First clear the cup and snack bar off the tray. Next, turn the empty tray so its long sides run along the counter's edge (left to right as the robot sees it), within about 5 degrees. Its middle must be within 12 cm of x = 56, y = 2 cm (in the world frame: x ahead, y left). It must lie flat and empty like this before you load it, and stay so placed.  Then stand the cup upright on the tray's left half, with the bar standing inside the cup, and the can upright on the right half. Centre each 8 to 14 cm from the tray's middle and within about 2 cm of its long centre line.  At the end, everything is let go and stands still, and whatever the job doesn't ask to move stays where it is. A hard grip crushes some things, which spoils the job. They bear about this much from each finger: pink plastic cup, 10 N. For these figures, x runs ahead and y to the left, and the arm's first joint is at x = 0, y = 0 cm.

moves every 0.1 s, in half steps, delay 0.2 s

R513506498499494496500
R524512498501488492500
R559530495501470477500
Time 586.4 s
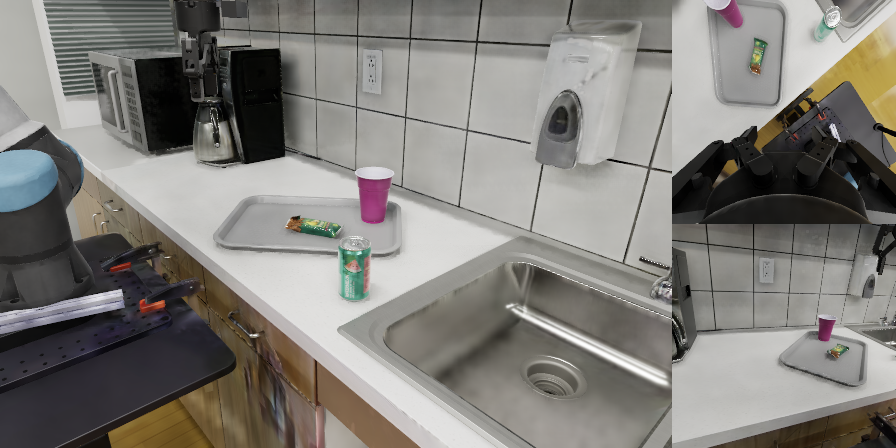C523 R441533478499600498498498400085

R589548492503454467500
R623570493508436456500
R645584494512424447500
R657596498517416443500
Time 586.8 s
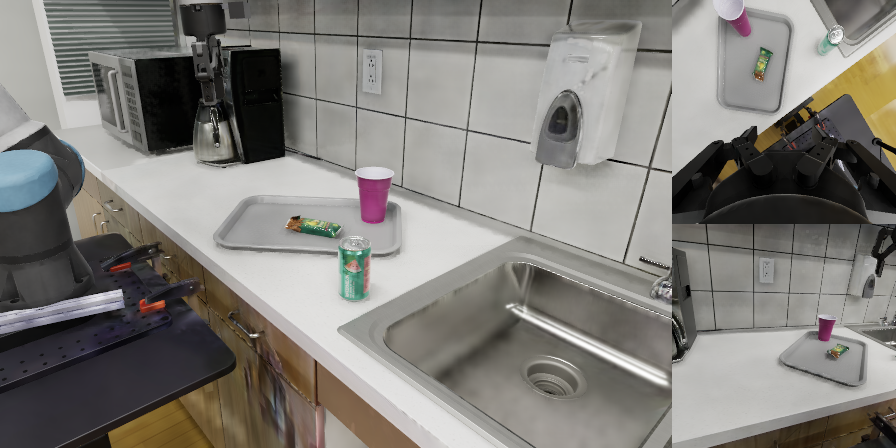C523 R449536477510600500512499401085

R663602505522412442500
R663608511528410442500
R661612519533410446500
R656616526539410448500
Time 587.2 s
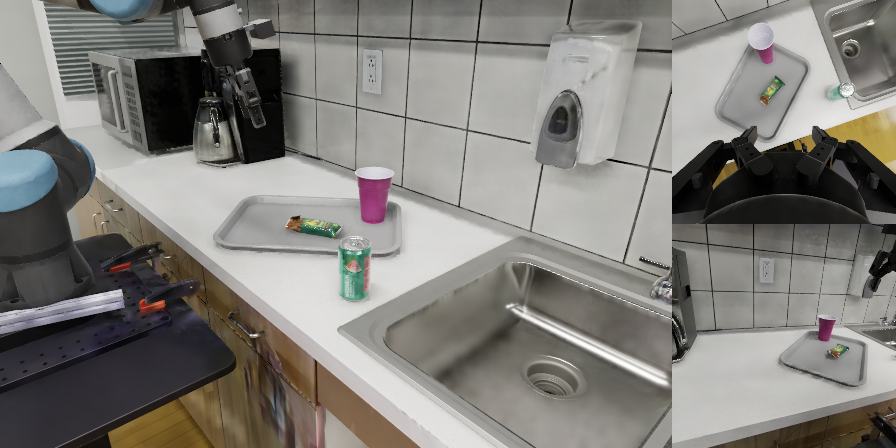C523 R469547478530594515545500411085

R654618533542410451500
R649620540549410455500
R645624545551410460500
R641626552556412466500
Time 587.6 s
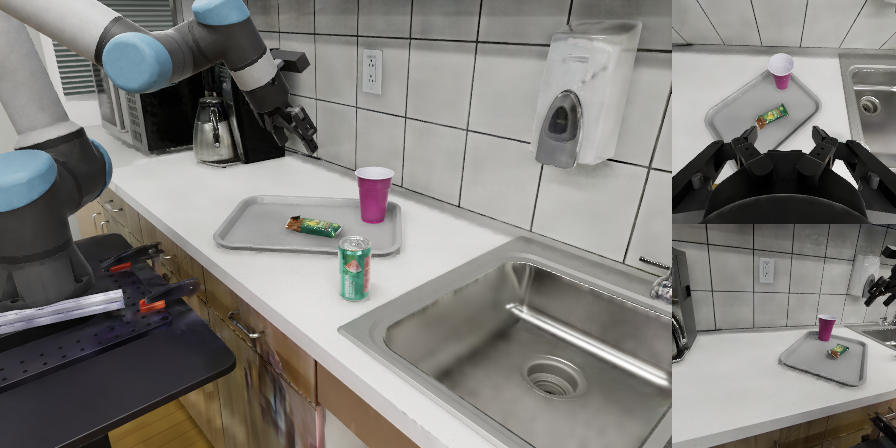C523 R488561482538582543575500434085

R639628558558414471500
R637630563560416478500
R636632567561416483500
R627630568561420489500
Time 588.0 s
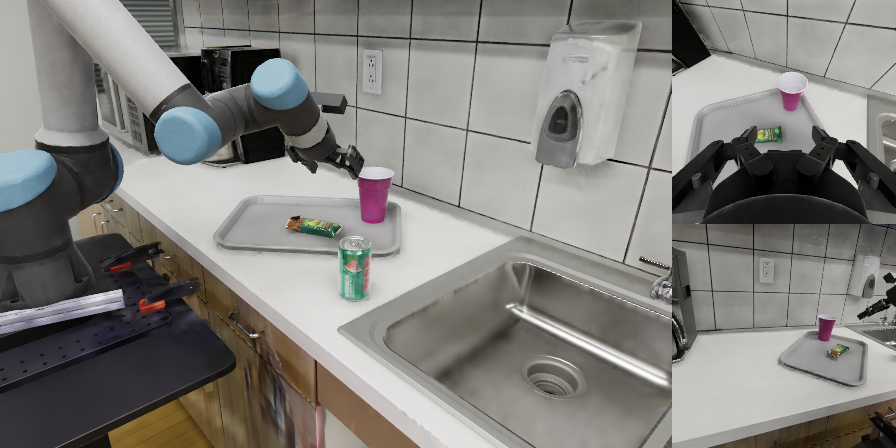C523 R505575489525564572594501467085

R620626570559426495500
R596604560547440497500
R574582550538454500500
R545556534525470500500
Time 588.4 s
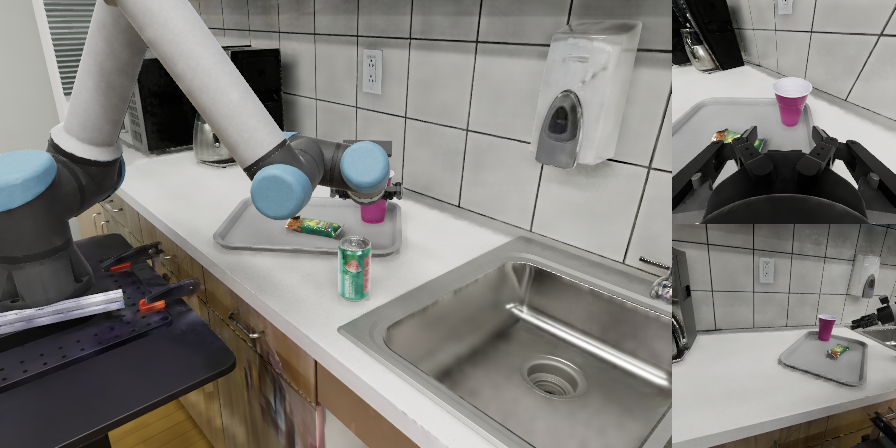C523 R521590497499544590600500500085

R526534522515482501500
R511520512508490501500
R504512508504496501500
R501506504
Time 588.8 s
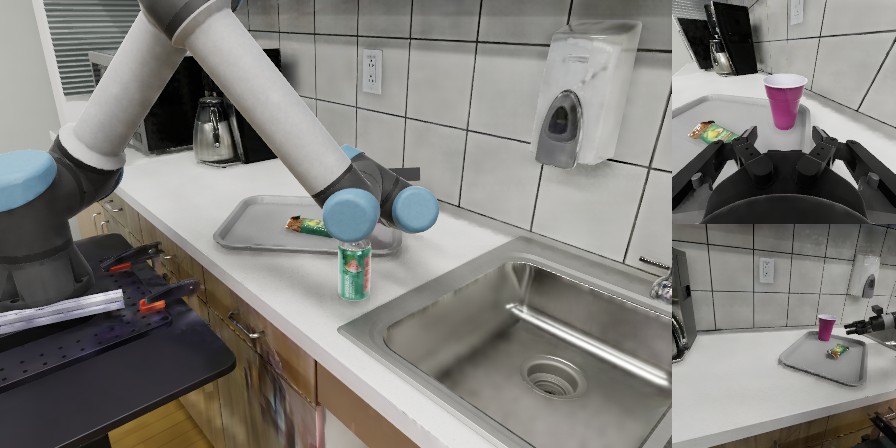C523 R527596501489535593599499513085

R499504504
R497504503
hold
hold
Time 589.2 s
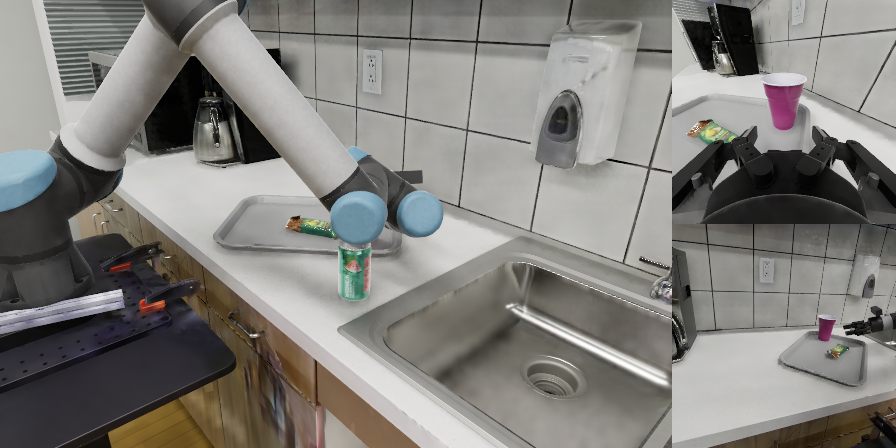C523 R527597501488534593599500513085

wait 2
R496500511
R495500526
R490500560
R487500588
R482502614
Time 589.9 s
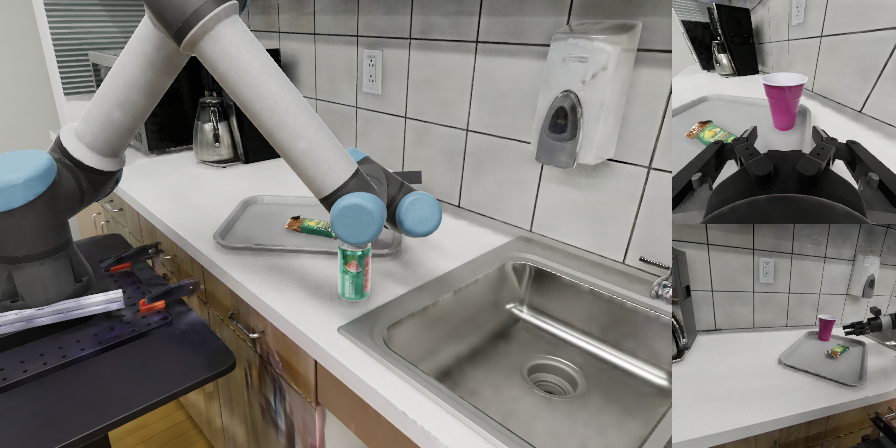C523 R526597503488534593599500513085

R482502629
R482502616500500500494
R484500598500500500494
R488488568500500500494
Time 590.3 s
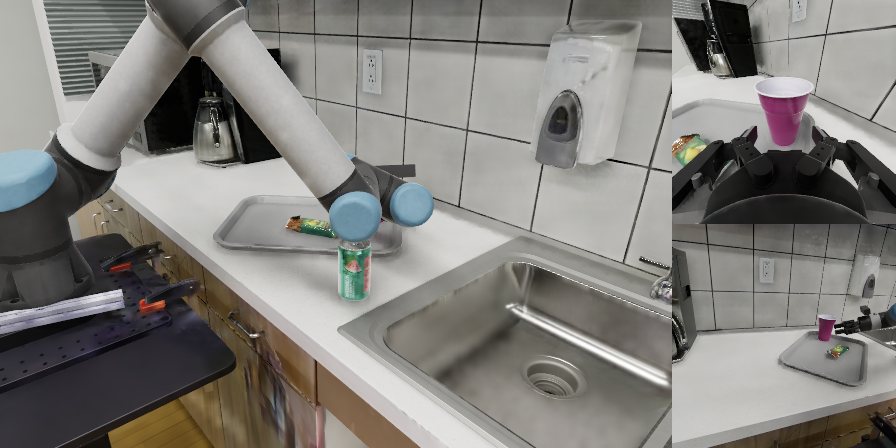C523 R525598517488534593599500513085

R492474542
R494450523
R494430513
R474418527500494500500
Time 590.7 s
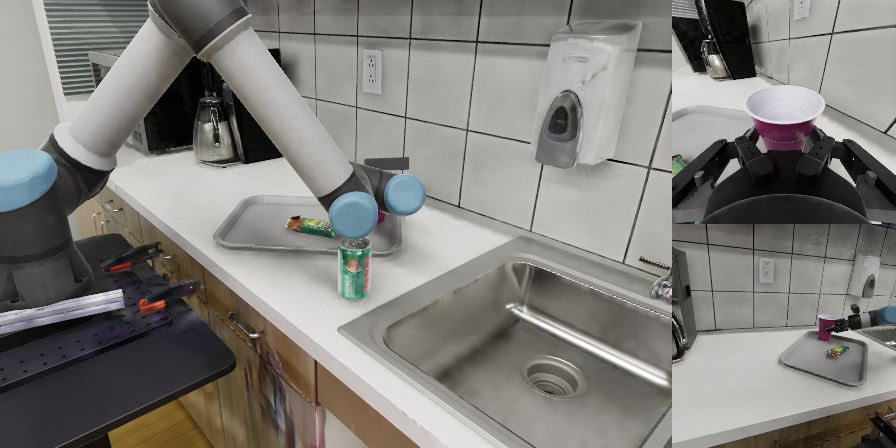C523 R523596525488534593599500513079

R452414543500490500500
R415430575500480500500
R383448602500474500500
R360468621500468500500
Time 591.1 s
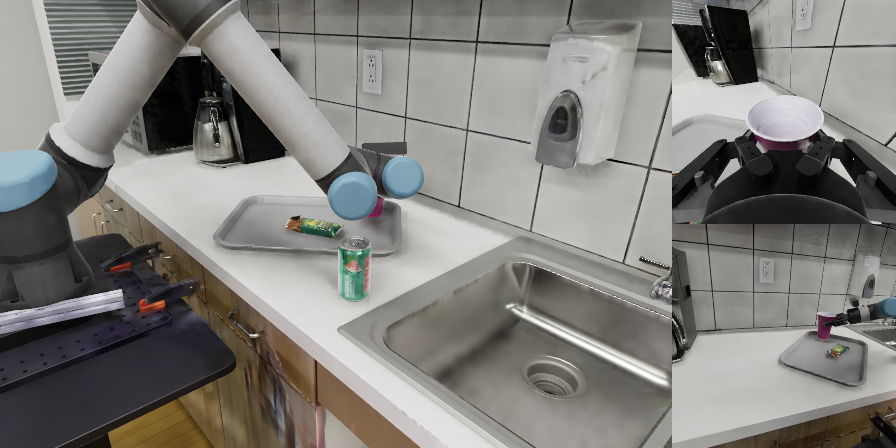C523 R520587528485534593599500516079

R344480635500466500500
R338490641500464500500
R333494644501464498500
R333496644501464498500
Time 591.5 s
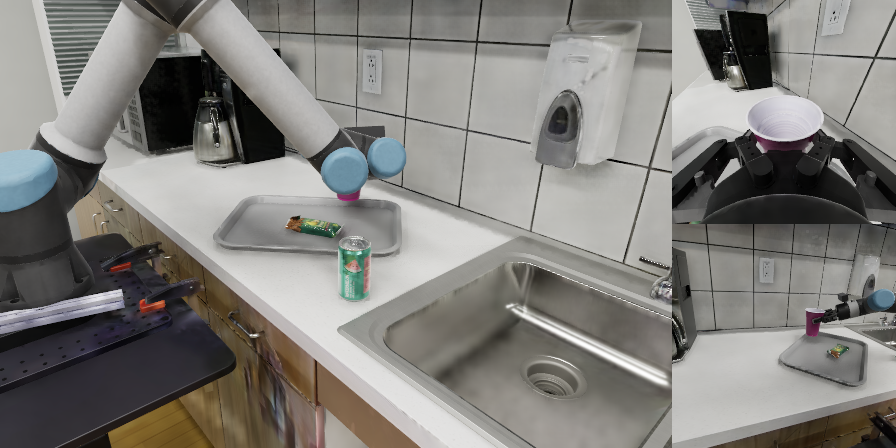C523 R503584543473534590596501528079

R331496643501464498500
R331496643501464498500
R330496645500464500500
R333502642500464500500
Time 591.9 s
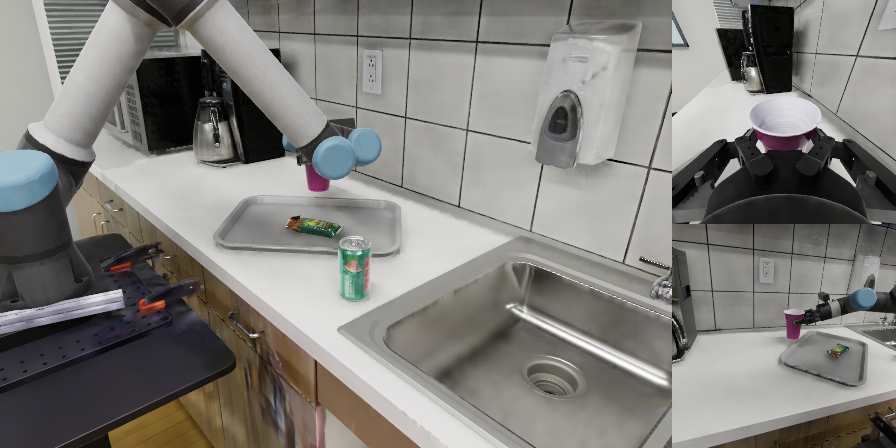C523 R483584561460534585591500542079

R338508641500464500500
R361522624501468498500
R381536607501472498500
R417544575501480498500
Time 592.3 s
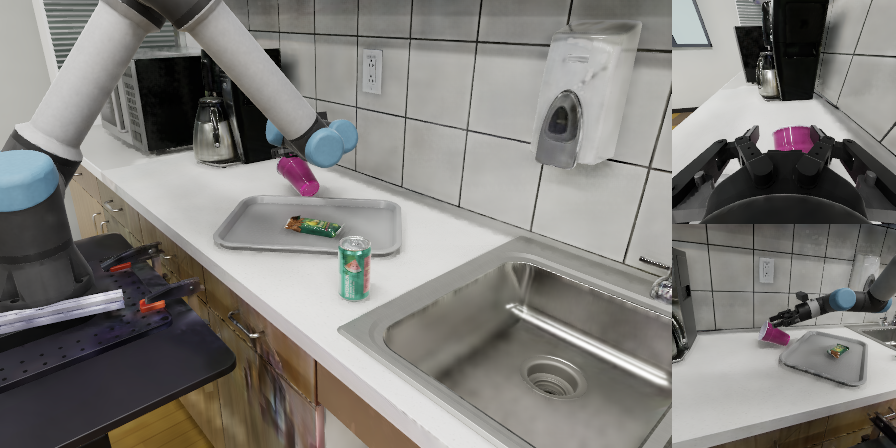C523 R463585578448534578583501556079

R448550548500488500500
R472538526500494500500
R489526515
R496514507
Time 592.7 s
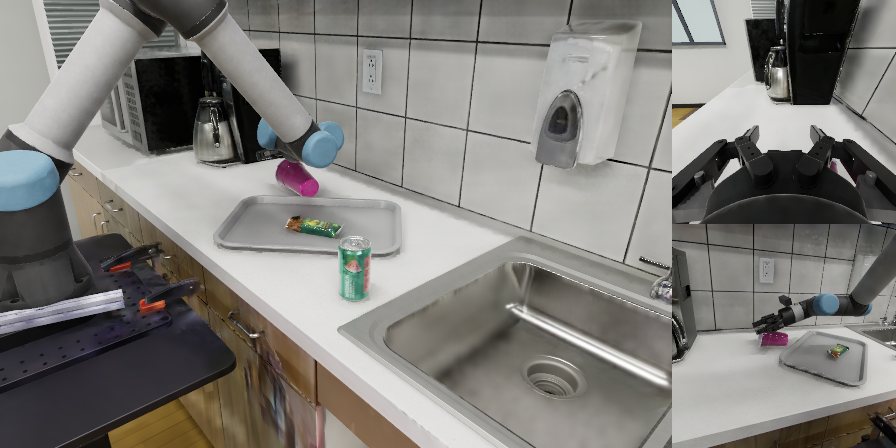C523 R453590586442534574579500562079

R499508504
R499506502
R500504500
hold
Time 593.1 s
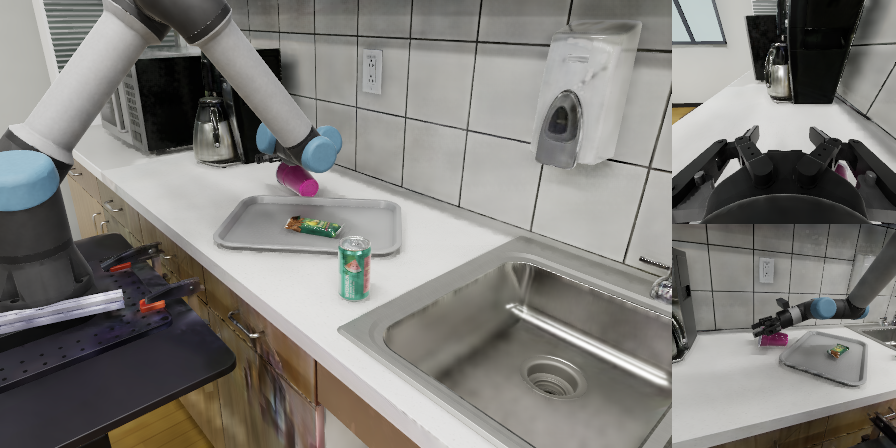C523 R453591587442534574578500562079

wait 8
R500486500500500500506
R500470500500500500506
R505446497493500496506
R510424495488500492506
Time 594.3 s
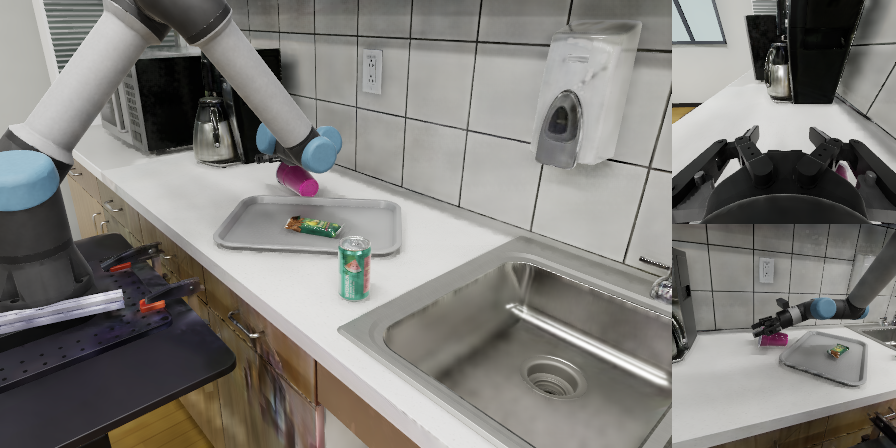C523 R452591587442534574578500562079

R527434482467504474500
R543450472448506459500
R562474460425508441500
R578490450410512429500
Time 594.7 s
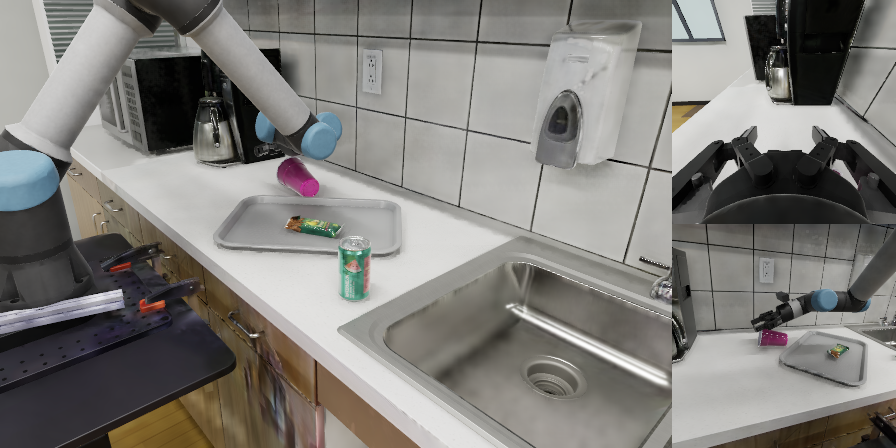C523 R454585586444543571579501562085

R591498444398512421500
R599500439391514417500
R599502439390514418500
R596502440394512422500
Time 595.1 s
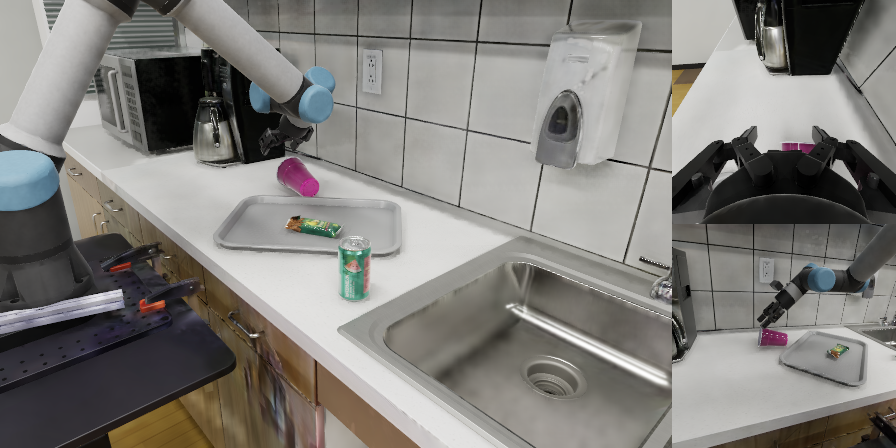C523 R462586580463580548581502559085

R578506450414510437500
R560514461434508452500
R540510476458506469500
R523508487477504482500
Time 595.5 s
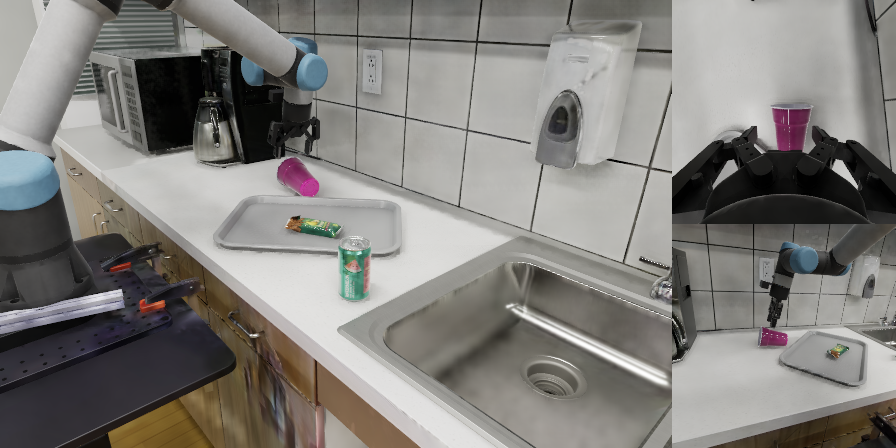C523 R472588573492599510584501554085

R513502494489502490500
R507498498495500496500
R504496499
R504496499
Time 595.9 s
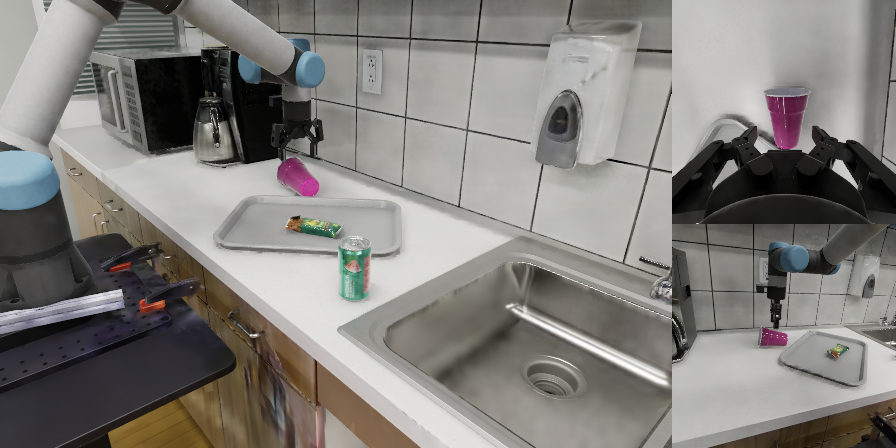C523 R475590571500600501585500553085

R503496499
hold
hold
hold
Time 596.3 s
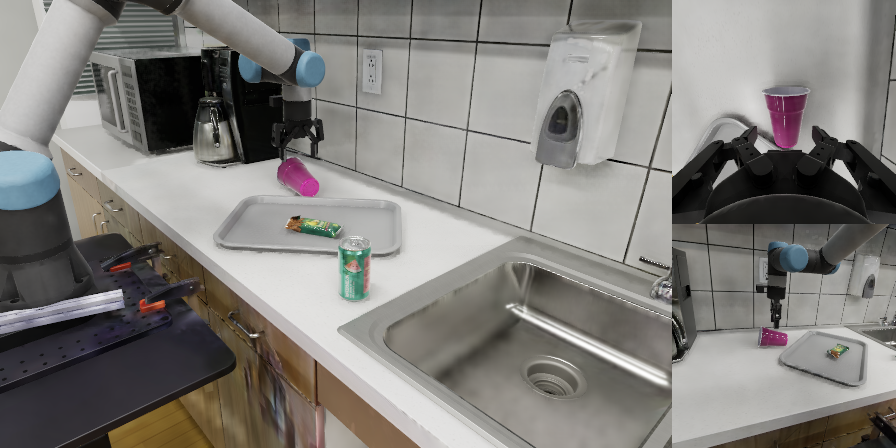C523 R475589571500600500585500553085

R501510503
R503522505
R502548507500498500500
R501570509
R500588506
R499598504
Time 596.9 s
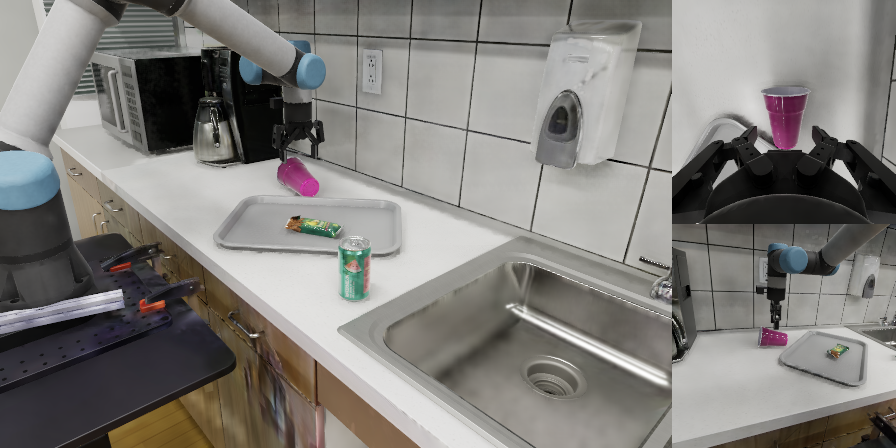C523 R476592572500600500585500553085

R497592501500498500494
R496582501500498500494
R492560499500494500494
R487540500500488500490
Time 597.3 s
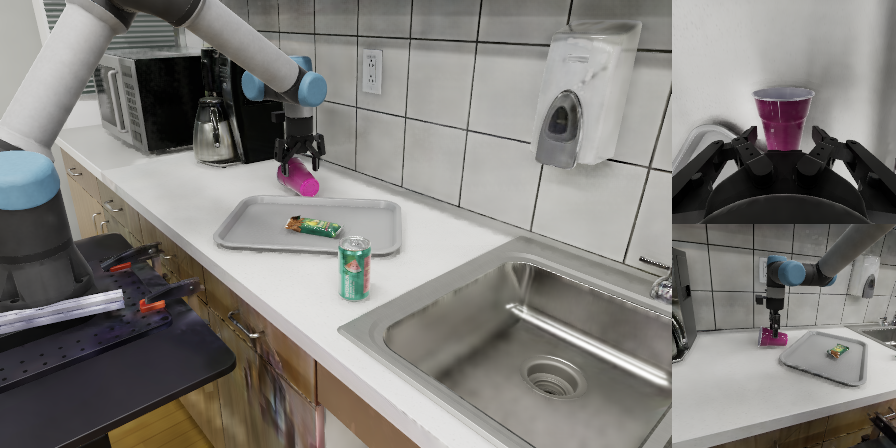C523 R476602573500600500584500554084

R478524501500472500500
R471516505500456500500
R459510507498436499500
R453508509498422499500
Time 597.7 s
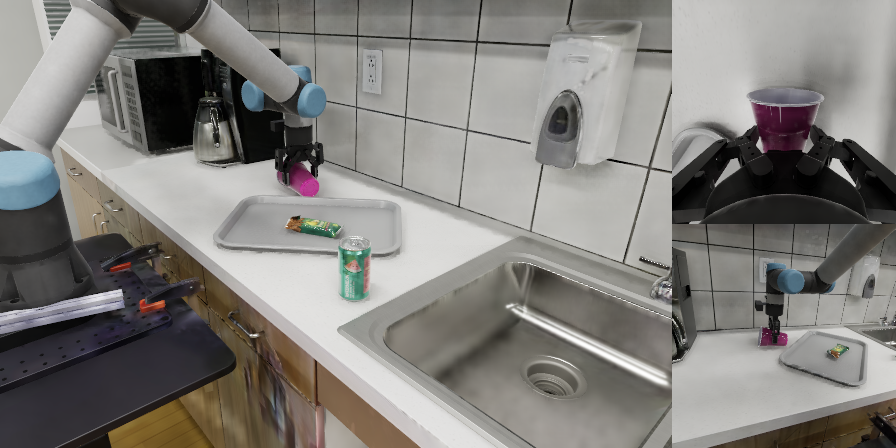C523 R475606573500600501580500560074

R447506512500412500500
R445502513500406500500
R442500514500404500500
R442500514500402500500
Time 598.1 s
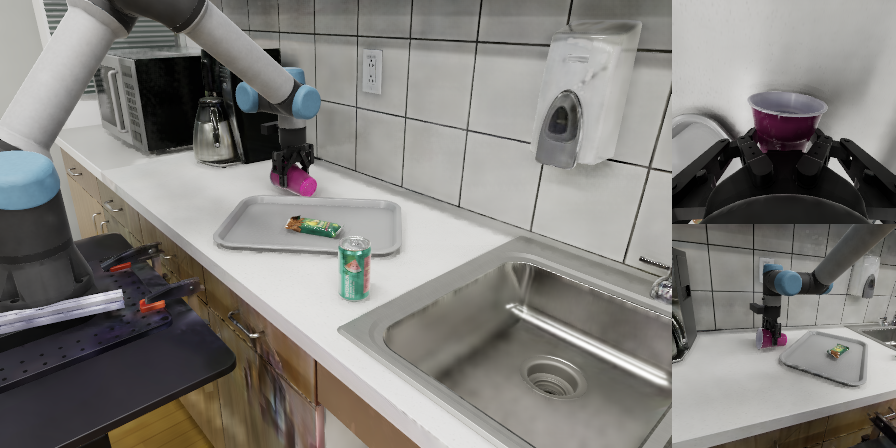C523 R470607574500600500557500582074

R442500514500402500500
R442500514500400500500
R442498514500400500500
R442498514500400500500
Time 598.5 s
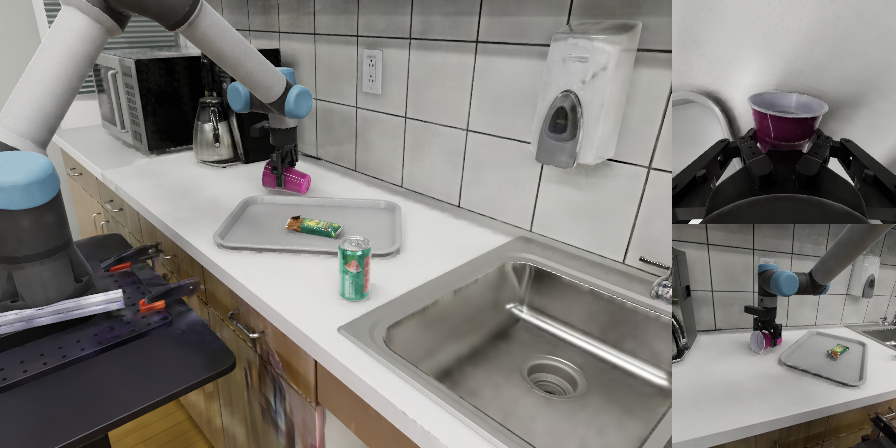C523 R463608576500600500520500598074

R440498514500400500500
R442498514500402500500
R445498513500408500500
R449498512500414500500
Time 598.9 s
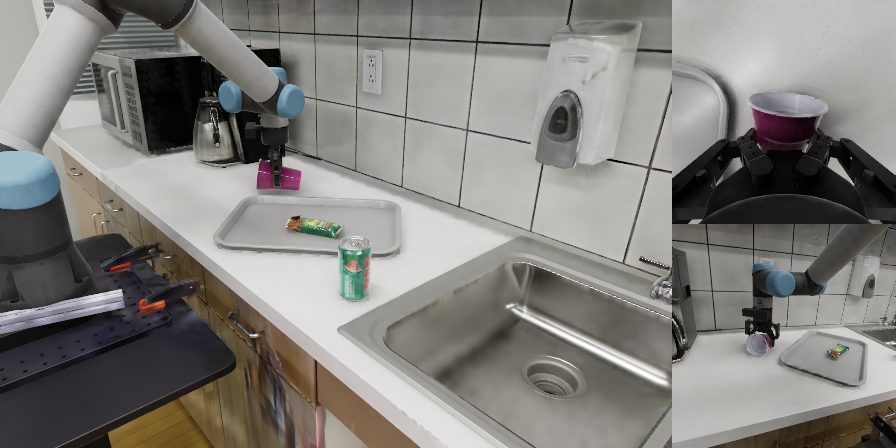C523 R457608578500600500478500598074

R459498509500430500510
R466498507500446500510
R478480503500466500510
R485460501500480500510
